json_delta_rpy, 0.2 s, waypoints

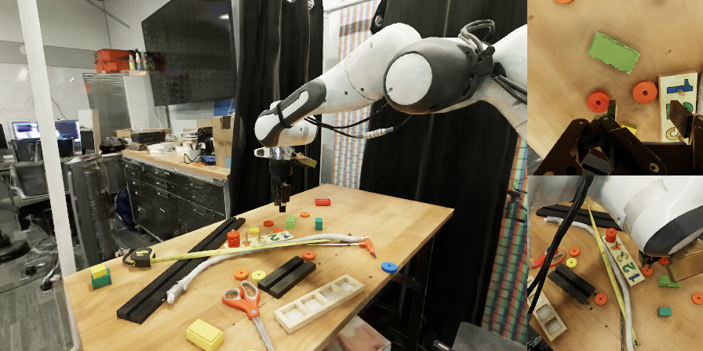R 720 -135 86, 3 3 -100, -86 51 -1, 57. Camera 130 478 406, 71 -66 -24, -69 -73 -4

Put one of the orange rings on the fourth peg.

{"arm": {"position": {"x": 12.1, "y": -32.8, "z": 5.9}, "rotation": {"roll": 1.4, "pitch": 0.1, "yaw": -1.3}, "grip": 0.68}}
